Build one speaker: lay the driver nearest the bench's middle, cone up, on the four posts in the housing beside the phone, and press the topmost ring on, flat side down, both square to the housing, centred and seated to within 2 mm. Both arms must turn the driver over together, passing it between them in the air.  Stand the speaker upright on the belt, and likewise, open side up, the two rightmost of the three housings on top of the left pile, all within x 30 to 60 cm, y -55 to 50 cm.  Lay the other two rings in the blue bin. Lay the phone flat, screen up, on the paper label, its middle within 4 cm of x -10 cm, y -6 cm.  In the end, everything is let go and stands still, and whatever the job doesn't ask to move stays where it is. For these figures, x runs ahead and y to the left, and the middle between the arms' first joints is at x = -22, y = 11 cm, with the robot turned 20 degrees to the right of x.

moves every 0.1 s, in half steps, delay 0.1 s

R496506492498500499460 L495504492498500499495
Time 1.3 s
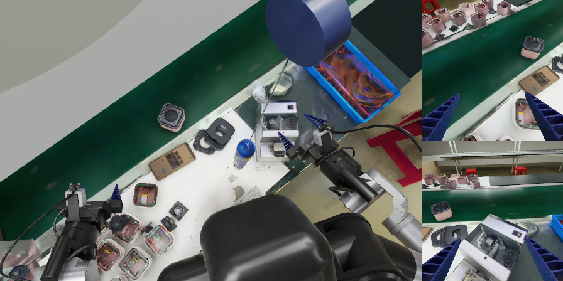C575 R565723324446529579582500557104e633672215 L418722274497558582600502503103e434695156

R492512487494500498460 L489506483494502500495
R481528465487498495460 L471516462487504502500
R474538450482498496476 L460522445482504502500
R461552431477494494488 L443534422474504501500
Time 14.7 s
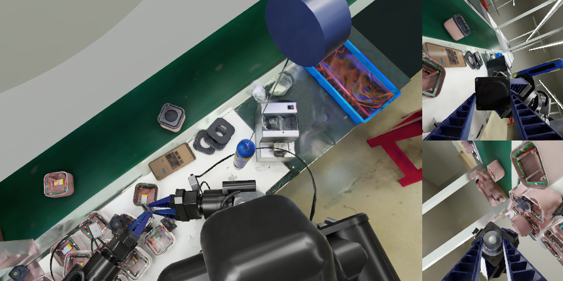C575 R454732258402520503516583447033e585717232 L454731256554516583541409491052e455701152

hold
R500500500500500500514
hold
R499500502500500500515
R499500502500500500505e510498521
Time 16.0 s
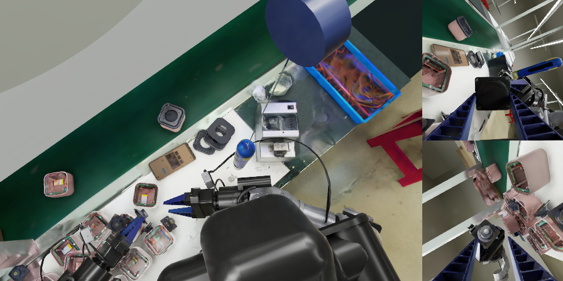C575 R468736258403524498523591466048e599712241 L448732251554522581547412493052e449698151

R538534482560470488495 L493524525480518544490
R539538480564470487495 L495532537474520554490
R543538482565468485500 L501530543472524560490
R545536482565468485500 L503532546470526566490
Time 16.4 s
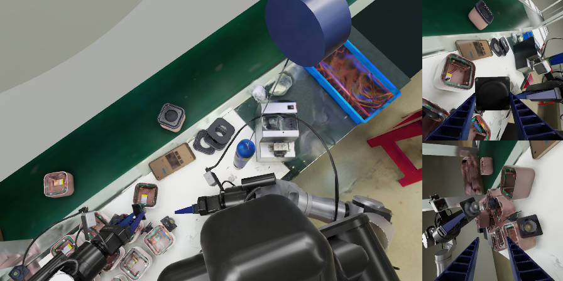C575 R477744254407537490535592517044e606707248 L445740257549558565576435502052e434693156

R549534488564468487500 L503528550471528568490
R553534488564466487500 L506528549470528566490
R560534494565466485500 L505528544472524560490
R565532496563468485500 L502526541476522555490
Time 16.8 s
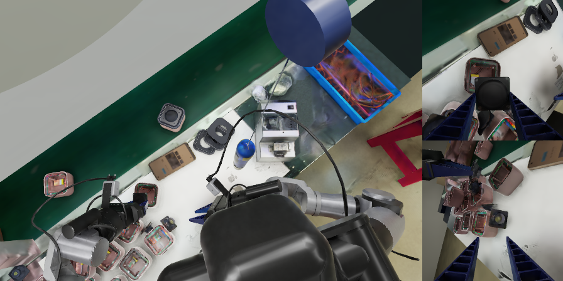C575 R488752252415551490532566567044e612701252 L444748266521589540598478498053e416691176

R578530503560468486500 L502526530481518540490
R585530505556468486500 L502530524486512527490
R596526516552470487500 L498530510493504514490
R605520521547472487500 L502524505e496494511
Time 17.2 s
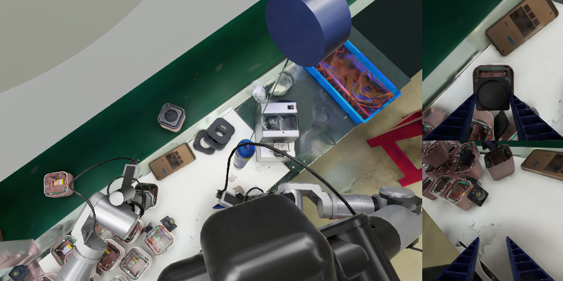C575 R506758254423563496517526595044e622691253 L444754270503596529600500490053e413694195

R604514529538478490500 L499514502e490488503
R602510531526482492500 L497504501
R586506531517488494500
R573504529511494493500
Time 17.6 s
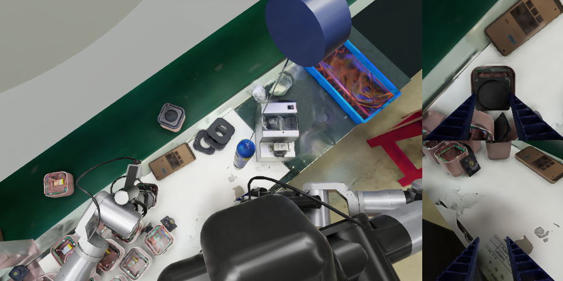C575 R527761261427568501504503600044e631675255 L444756270503596529600500490053e412694196

R546500519506496496500
R529500513
R512498507
R505500504
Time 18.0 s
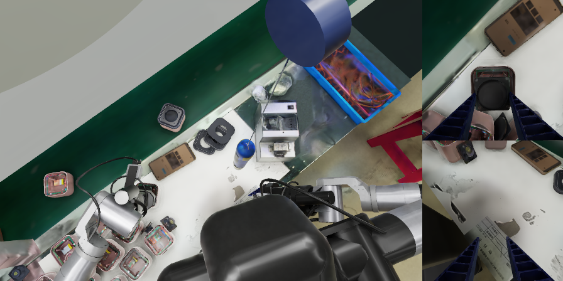C575 R534761264428570501502500600044e634667257 L444756270503596529600500490053e412694196

hold
hold
L500508500
L503516499
L503524497
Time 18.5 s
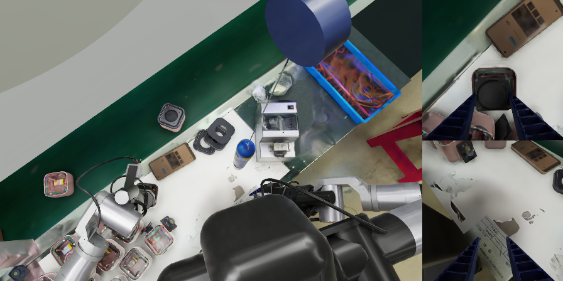C575 R534761264428570501502500600044e634666257 L444757271503595530600500491053e413694196

L503528497500502500490
L501522496
L502516494
L501510496
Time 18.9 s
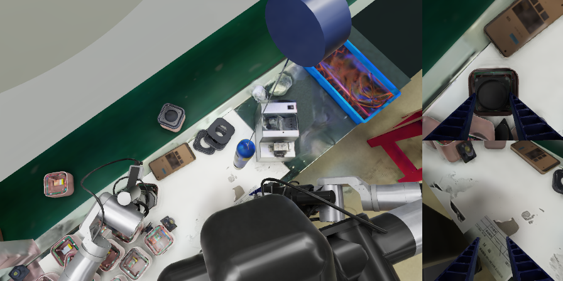C575 R534761264428570501502501600044e634666257 L444761271503595530599500490053e414695195

L503508497
L503506499
L503504499
hold
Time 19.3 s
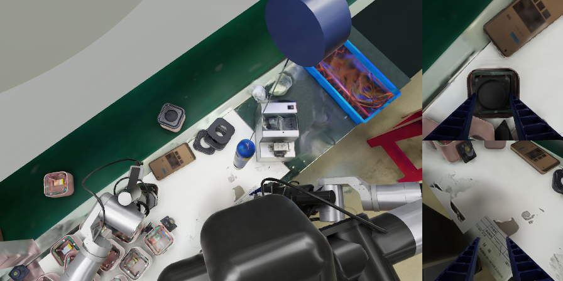C575 R534761264428570501502501600044e634666257 L444762271503595530599500490053e414695194

hold
hold
L501500498
L499500496
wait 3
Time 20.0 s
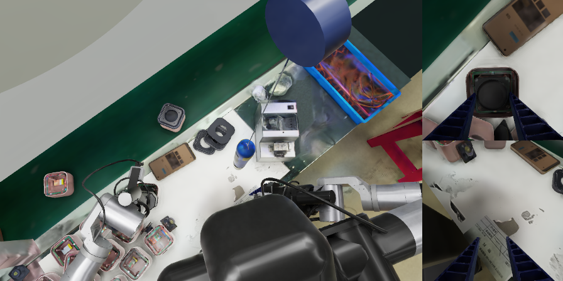C575 R534761264428570501502501600044e634666258 L444762270503595530599500490053e414696194

hold
R504496506 L500500500500500500507
R510492514499502497500
R519484530496508492500 L500500500500500500514
R525474543495512492500
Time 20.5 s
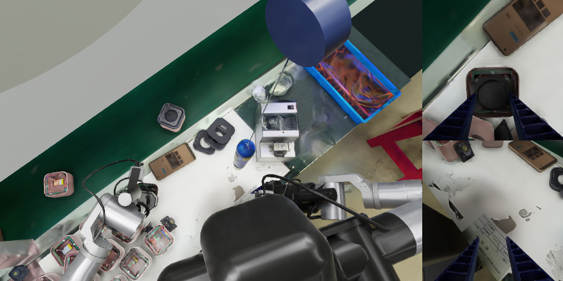C575 R536759267430572502506503600044e633661260 L444762270503595530599500490057e414695194

R531458567493516489500
R536450581493520485500 L500500500500500500493
R535442591494522483500 L500488500500500500492
R533436595492524482500 L500478500500500500495
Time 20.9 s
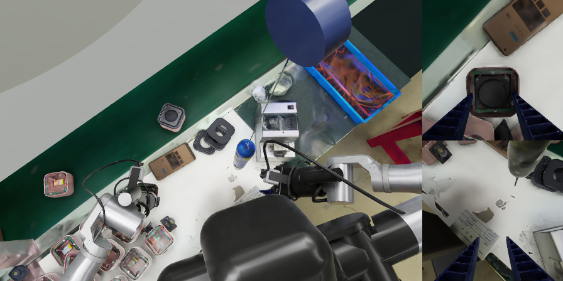C575 R544750282439579507522509597044e632648265 L444762270503596529599500490059e413695194

R523432602494524481500 L496462499
R514432607496524482500 L493452495500500500500
R496434609496524482500 L472452473499498497540
R486436614498524482500 L450454450498496495540
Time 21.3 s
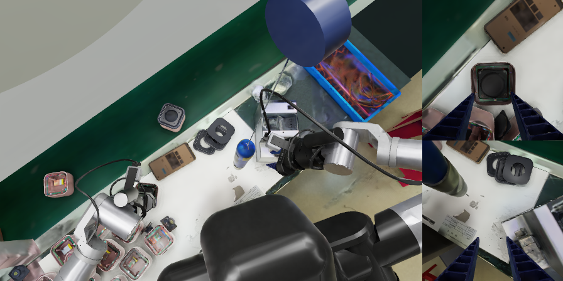C575 R549737303454588511543511590044e628642271 L442753267504596529599498490072e410689190

R460448609501520485500 L429462425495496496525
R448466607500520487500 L421466414495494496506
R430496592501514492500 L415472405496492499500
R425520583502510494500e413582569 L414474403496494499500
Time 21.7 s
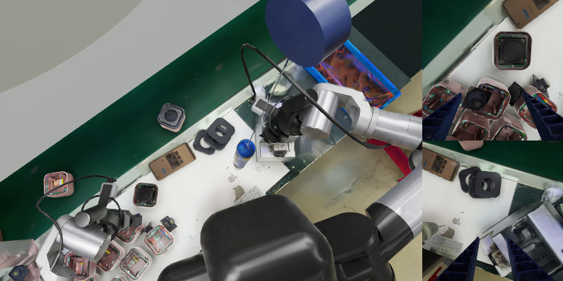C575 R539731324465592517556506583044e617654283 L427746250507596526600495493097e408674172

R425554560e416580550 L415476399496494501500
R426574552 L411476400497490503500
R440590538497498503500 L417476402499490504500
R449594530496496505500 L417476402500490506500
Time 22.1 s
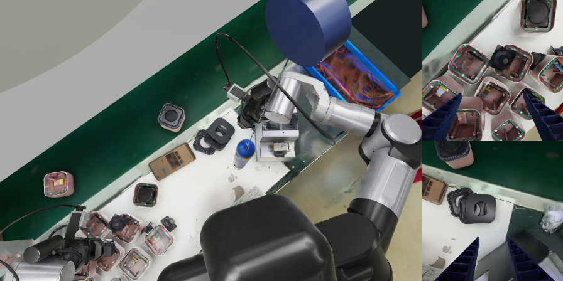C575 R523745335465592516556507582044e601668292 L410741229506597525600495496097e417664152

R465584521 L431480415502492507500
R474574512497498503500 L443482428502494507500
R487550508 L464486453501496504500
R495534502 L477492470
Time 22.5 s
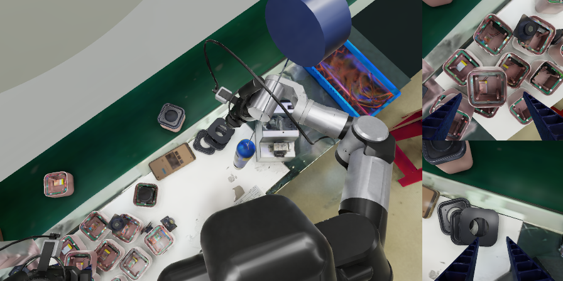C575 R517759339462591514555510583044e593676294 L399737215501597526600500499097e427662142

R496516501 L490496488
R499506497 L496500494
hold
hold
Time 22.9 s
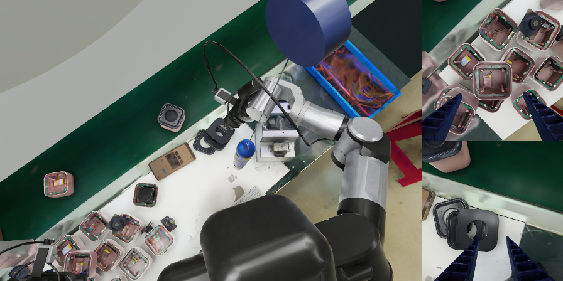C575 R517761339462592514555510583044e591678293 L397736213500597526600500499097e429663141

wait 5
R500508500 L500508500504500501500
R498516499 L500516500506500500500
R498534499 L501532503513500498500
R498548499 L499546504519502501500
R499546497 L501548503513500498500
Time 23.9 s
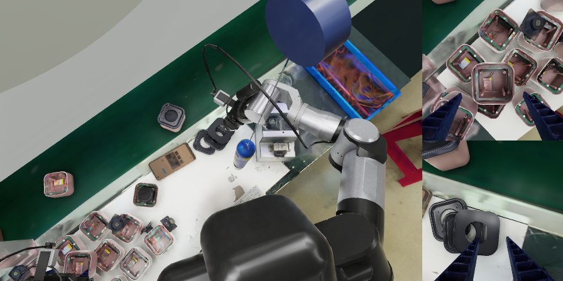C575 R515767339462591514554510583044e589681293 L397743213500594534600500498097e433667140

R500538500 L502544505507500498500
R499524502 L501540509
R502516501 L501538509
R500508500498500499482 L499530508
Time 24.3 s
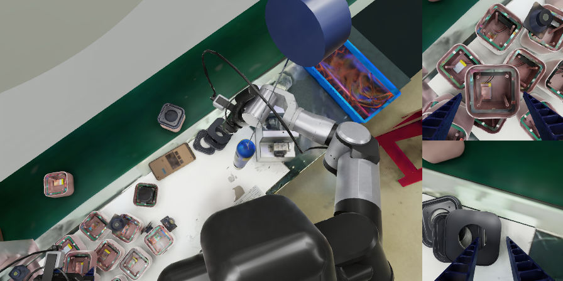C575 R515773339462591514555510583044e587684292 L397751214501593537600500498097e436672139

R500504500498500499482 L500524506
R499500502499500502481 L500514506502500501488
R499498502499500502489 L501504504502500501488
R501498503500500500478 L499500504500500500485
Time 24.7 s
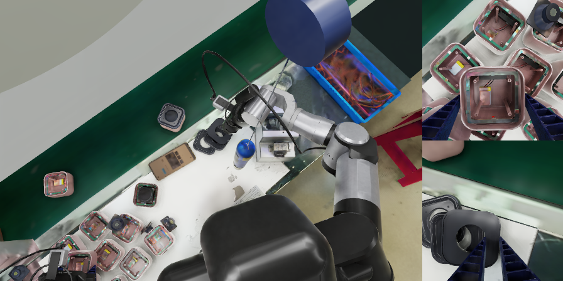C575 R515774338462592513554511583022e586684292 L398755214501593537600500498087e436674140

R501498503500500500478 L499498504500500500491
R499498502500500500479 L499498502500500500460
L499500502502500501460
L499500502502500501460
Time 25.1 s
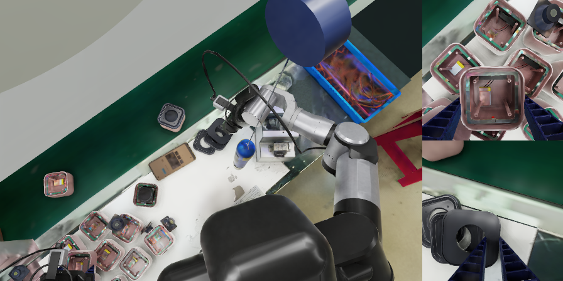C575 R515774338462592513554511583021e586684292 L397755215501593537600500498083e436674140

hold
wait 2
R500490500 L500488500
R500480500 L500478500
R494462498497504503490 L501464504
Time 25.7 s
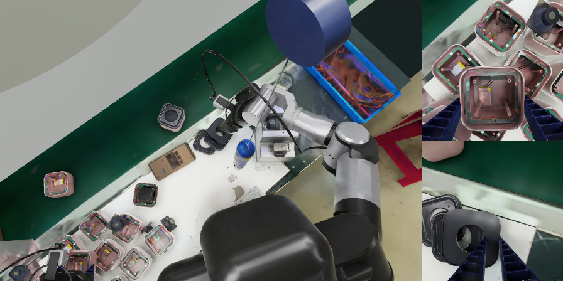C575 R516772338462592513554511583021e587683292 L397752215501593538600500499083e435673140

R488452491494506506490 L500452506
R473448480483514511490 L497462533
R461452467471522515490 L493478559503500499490
R447452459460528522490 L492494593507502498490
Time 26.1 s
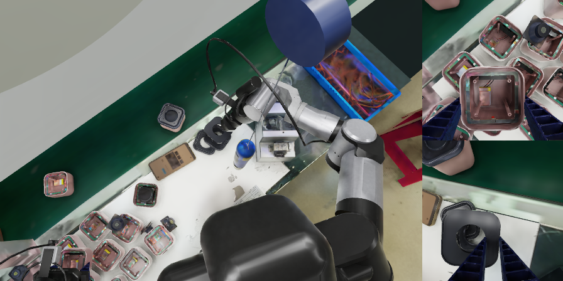C575 R511761334456590505562526574021e588681293 L397745221501592539600499499083e430672144

R440454455452534525490 L490506609505500498490
R436458453449534524490 L490512622504498499490
R436462449446534525490 L489516624504498499490
R436462447444534524490 L489520624503496499490
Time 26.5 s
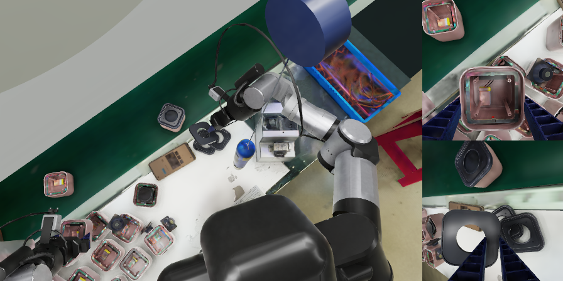C575 R496751323439578486568561541021e584683293 L394747245501591541600498501083e417677159

R440462448442532524490 L487520625502494501490
R436458449441530523490 L490522626500496500490
R437460451441528521490 L492524623498494499490
R435456451441526521490 L490524622497492501490
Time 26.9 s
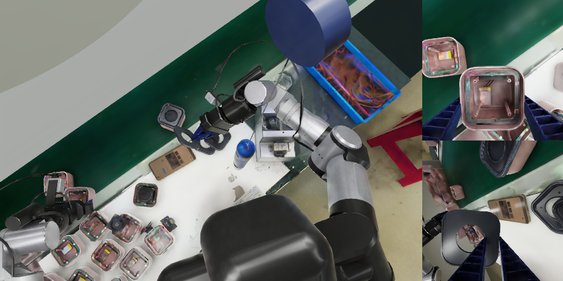C575 R482741312422556472559580494021e580690289 L391752271499591541600498507083e409684182

R437454451439524522490e472548466 L492526623497492501490
R441456457444520520490e470546466 L492532614496492501490
R445458463446518519490 L492534604494490500490
R457464472458512515490 L495540573496492501490
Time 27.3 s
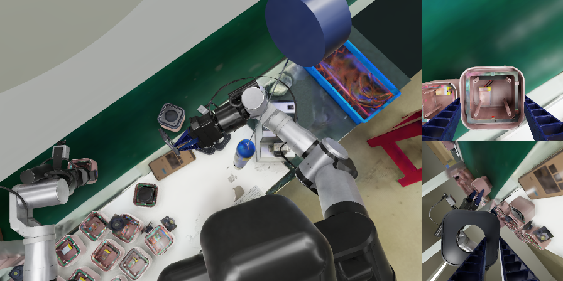C575 R469731303410529466543576452021e574697284 L390759295496592538599499513083e410689205

R467474475466510511490 L496544545497494501490
R478482485478506509490 L498546516
R487490489487502506490 L500542506
R495496496493502502490 L498530499
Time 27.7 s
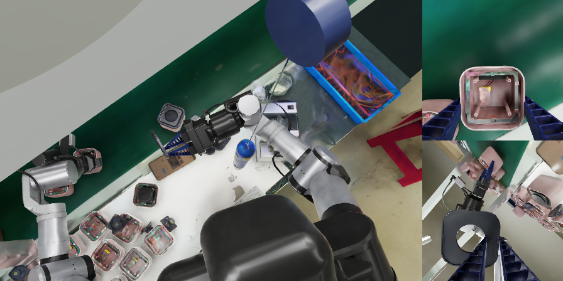C575 R464727300408518466536570438021e571700280 L389768300494593537599500516083e413691215

L500520500
L499508502
hold
hold
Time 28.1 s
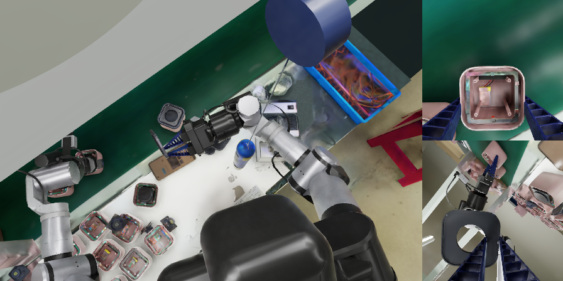C575 R464726299407517466536569437021e571701280 L389770300494593537599500516083e414692216

hold
L502500501500502500514
hold
L500500500500500500513
